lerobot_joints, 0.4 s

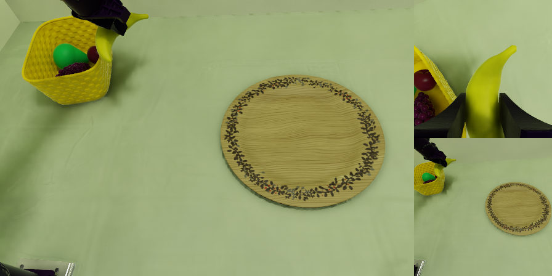R joints -10 109 -87 -1 48 17, 458 -85 166, 41 -9 -91, -42 -90 -10, 35. Camera -31 -333 511, 54 12 -83, 5 -99 -11
{"j1.pos": -10.1, "j2.pos": 109.0, "j3.pos": -87.1, "j4.pos": -1.0, "j5.pos": 48.2, "j6.pos": 16.8, "grip.pos": 34}

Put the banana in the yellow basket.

{"j1.pos": 0.0, "j2.pos": 112.8, "j3.pos": -94.8, "j4.pos": -6.8, "j5.pos": 54.5, "j6.pos": 34.5, "grip.pos": 0}
